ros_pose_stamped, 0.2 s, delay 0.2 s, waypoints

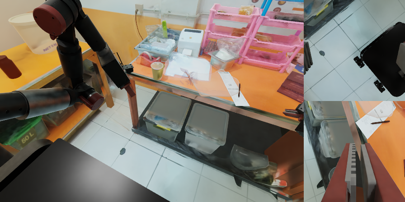R 613 -263 209, 62 41 -67, 78 -29 55, 4. L 433 292 252, 23 -28 -93, -64 -77 7, 70. Base. Head 27 46. Camera 99 25 608, 62 32 -72, 45 -89 0
right_pose: {position: {x: 0.6133, y: -0.2630, z: 0.2088}, orientation: {x: 0.693, y: 0.594, z: 0.405, w: 0.051}}
right_gripper: {position: 0.0044}
left_pose: {position: {x: 0.4327, y: 0.2923, z: 0.2522}, orientation: {x: 0.927, y: -0.327, z: 0.158, w: 0.093}}
left_gripper: {position: 0.0700}
base: {forward: 0.0000, left: 0.0000, turn_left: 0.000}
head: {pan: 0.467, tilt: 0.800}

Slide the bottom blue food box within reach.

right_pose: {position: {x: 0.6135, y: -0.2630, z: 0.2092}, orientation: {x: 0.693, y: 0.594, z: 0.405, w: 0.051}}
right_gripper: {position: 0.0032}
left_pose: {position: {x: 0.4328, y: 0.2916, z: 0.2521}, orientation: {x: 0.926, y: -0.331, z: 0.159, w: 0.093}}
base: {forward: 0.0170, left: -0.0093, turn_left: -0.004}
